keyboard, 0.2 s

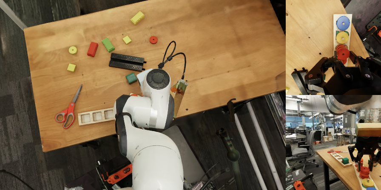R 38 1065 243, 0 100 1, -34 0 -94, 37. Camera 1118, 0 97 26, 100 0 0

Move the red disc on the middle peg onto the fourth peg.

> a3 r11 w1 x37
